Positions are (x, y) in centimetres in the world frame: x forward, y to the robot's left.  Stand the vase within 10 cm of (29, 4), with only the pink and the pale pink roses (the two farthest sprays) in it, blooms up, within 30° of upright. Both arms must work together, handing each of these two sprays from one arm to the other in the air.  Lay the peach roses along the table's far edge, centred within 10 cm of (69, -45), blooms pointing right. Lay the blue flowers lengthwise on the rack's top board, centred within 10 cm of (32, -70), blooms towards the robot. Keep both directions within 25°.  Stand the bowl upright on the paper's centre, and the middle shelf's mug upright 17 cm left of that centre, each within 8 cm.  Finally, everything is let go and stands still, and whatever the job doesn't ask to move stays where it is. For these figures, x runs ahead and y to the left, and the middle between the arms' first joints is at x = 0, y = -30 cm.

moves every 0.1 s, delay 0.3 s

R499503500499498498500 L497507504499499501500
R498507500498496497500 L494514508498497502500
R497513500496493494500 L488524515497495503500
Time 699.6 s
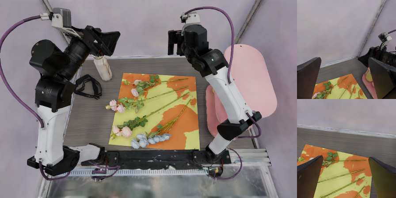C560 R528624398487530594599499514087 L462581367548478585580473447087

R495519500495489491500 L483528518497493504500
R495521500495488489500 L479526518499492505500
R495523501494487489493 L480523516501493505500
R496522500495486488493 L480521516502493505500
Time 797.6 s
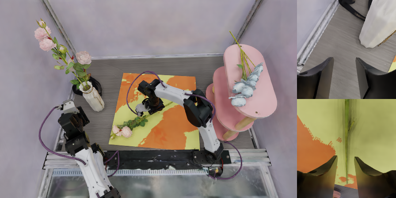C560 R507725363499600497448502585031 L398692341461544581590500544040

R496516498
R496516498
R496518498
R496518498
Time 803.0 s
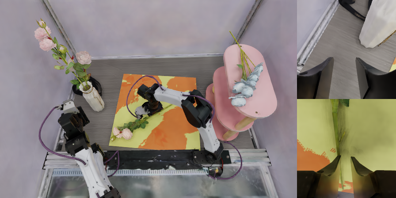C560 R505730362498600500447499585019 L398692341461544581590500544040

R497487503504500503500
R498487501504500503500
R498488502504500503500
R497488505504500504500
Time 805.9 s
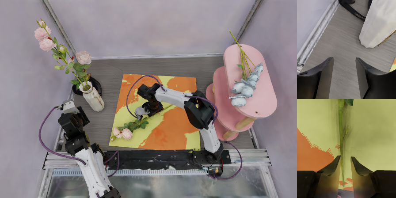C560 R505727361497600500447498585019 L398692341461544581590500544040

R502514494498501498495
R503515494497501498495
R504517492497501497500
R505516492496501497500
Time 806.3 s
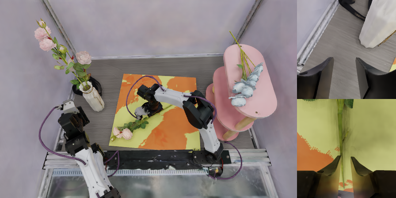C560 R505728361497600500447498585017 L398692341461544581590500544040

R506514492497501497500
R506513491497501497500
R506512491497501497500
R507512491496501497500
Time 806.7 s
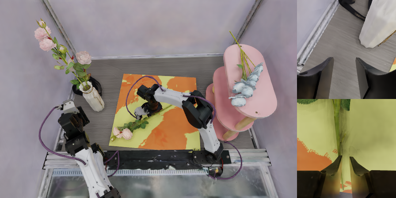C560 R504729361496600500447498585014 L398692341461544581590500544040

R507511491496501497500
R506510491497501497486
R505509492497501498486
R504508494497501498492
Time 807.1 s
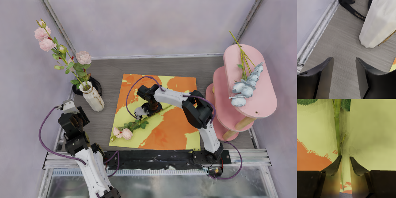C560 R504730361497600500447498585014 L398692341461544581590500544040

R502507496
R502507496
R502507496
R502507496
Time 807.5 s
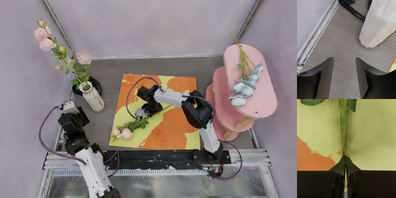C560 R505730360498600500448500585000 L398692341461544581590500544040

R502507496
R502507496
R502507496
R502507496
R502507496
R502507496
R502507496
R502499496
R502491496
R502488496
R501486497
R501487497
R500487498
R499488499499500501528
R499488499499500501528
R498488500500500501524
R498488500
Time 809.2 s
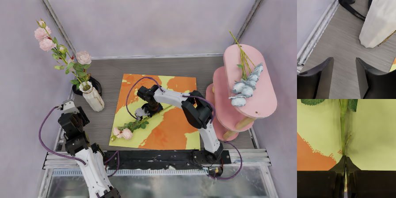C560 R506730359499600499448501586002 L398692341461544581590500544040

R498488501
R497490502
R498492502
R498499502
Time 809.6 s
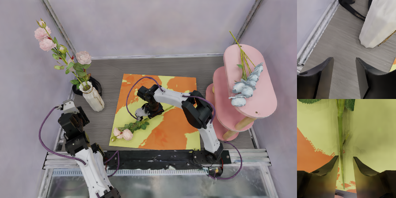C560 R506729359500600497449502586027 L398692341461544581590500544040

R498503502
R498506502
R499509501
R499512501
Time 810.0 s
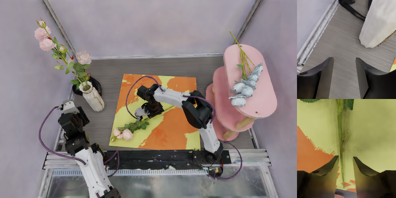C560 R506729359500600497449502586027 L398692341461544581590500544040

R499515501
R500515500
R501516499
R501517499
R502516499
R502515499
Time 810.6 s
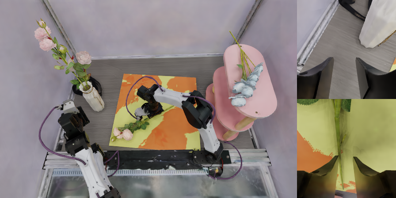C560 R505729359499600498449501586027 L398692341461544581590500544040

R502514499
R502514498
R502514498
R502514498
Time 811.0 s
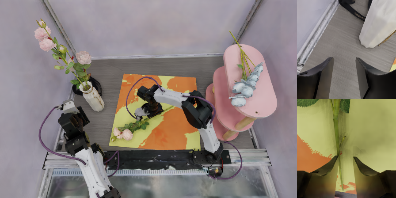C560 R505730360498600498449500586027 L398692341461544581590500544040

R502513498
R502512499
R502511499
R500507500
R500504500
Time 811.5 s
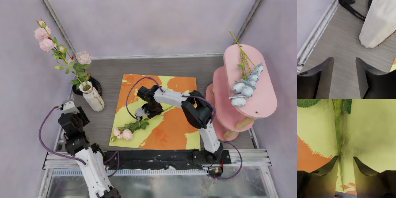C560 R506731359498600498449501586027 L398692341461544581590500544040

R500503500
R500503500
R499499500
R499495501
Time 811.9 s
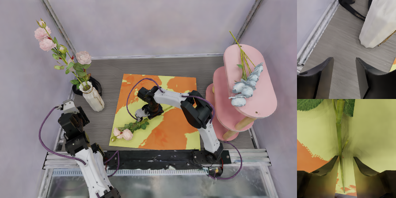C560 R506733359499600498449501586027 L398692341461544581590500544040

R499495501
R499495501
R499495501
R499495501
R498495501
R499495501
R499495501
R499495500500499500491
R499495500500499500491
R499496500500499500493
R500497500
R500498499
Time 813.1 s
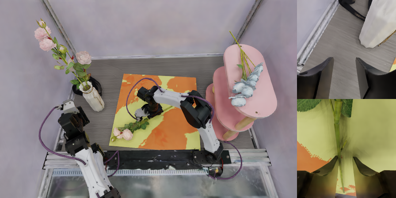C560 R505732359498600498449501586023 L398692341461544581590500544040

hold
R500498500500500500495
R500498500500500500495
hold
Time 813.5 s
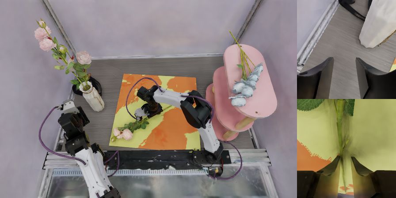C560 R505732359499600498449501586019 L398692341461544581590500544040

hold
hold
hold
R500500501500500501495
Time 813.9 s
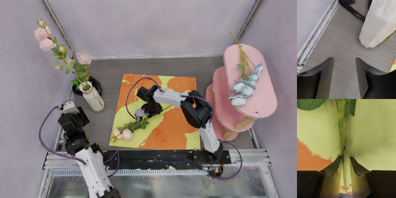C560 R505732359499600498449501586015 L398692341461544581590500544040

R499499501500500501495
hold
hold
hold
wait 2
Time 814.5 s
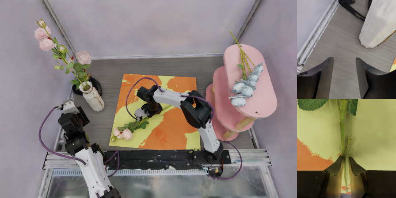C560 R505732359499600497449502586010 L398692341461544581590500544040

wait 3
R501500499
hold
R502502498
R502504498
R502505498
R502505498
R502505498
R503505498
R503505498
R503505498
R501503499
R501502499
hold
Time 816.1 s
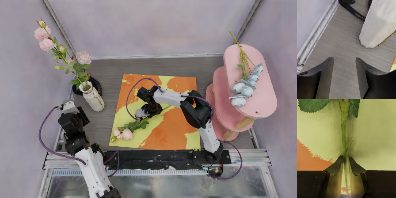C560 R505732359499600497449502586010 L398692341461544581590500544040

hold
hold
hold
hold
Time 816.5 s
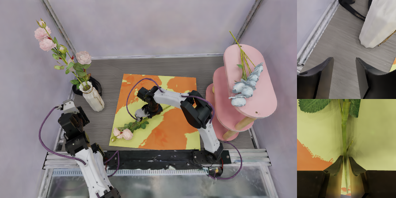C560 R505733359498600498449501586010 L398692341461544581590500544040

hold
R501501499
hold
R501500499500500499490
R501500500500500499490
R502501498499500499495
R502501498
R502501498
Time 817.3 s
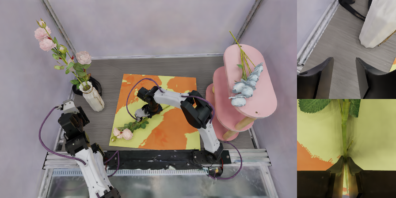C560 R505733359498600498448500586005 L398692341461544581590500544040

R502500498
R502500498
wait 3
R501497499
R501494499
R501487499
R501479499
R500470500
R497462504501502501497
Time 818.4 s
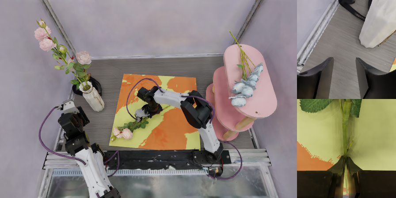C560 R505733359498600498448500586003 L398692341461544581590500544040

R496457509503507503497
R498456511503512503497
R503456513502519503497
R506455515501525503497
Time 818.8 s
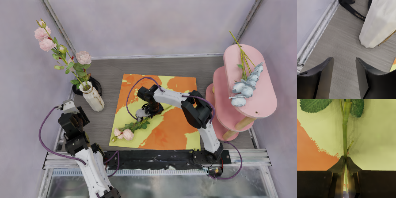C560 R507729357502600494449506586003 L398692341461544581590500544040

R508459517500530503497
R509465515499532502497
R506475512498532501497
R503485510497532500497
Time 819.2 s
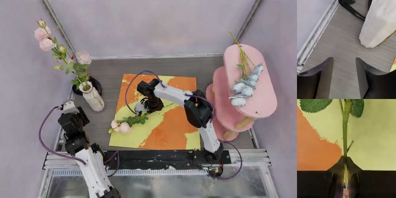C560 R508720360501600494461506592003 L398692341461544581590500544040

R500493509496532500497
R499496510496532501497
R497495511497533502497
R495494512498533503497
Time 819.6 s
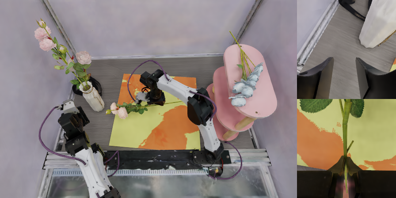C560 R510713364498600492488507599003 L398692341461544581590500544040

R492493513499533503497
R490494512498533503497
R489494512498533504497
R489495512498533504497
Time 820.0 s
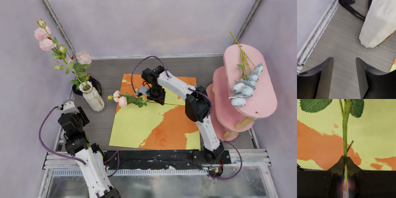C560 R511714366496599489516512598003 L398692341461544581590500544040

R488494512498533504497
R486493514499533505497
R485494515499533505497
R485494515499533505497
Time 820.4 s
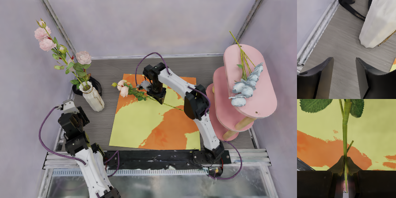C560 R509714368492599487543515589003 L398692341461544581590500544040

R484494517499533506497
R483494518499533506497
R482494520500533507497
R479494523502533507497
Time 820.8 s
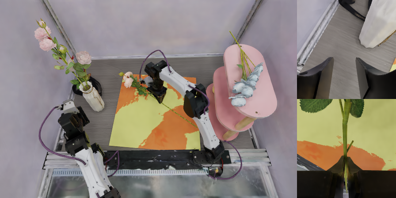C560 R507714370487598486566519573003 L398692341461544581590500544040

R478494525503534508497
R478494527503534508497
R478495529503534509497
R480495529503533509497
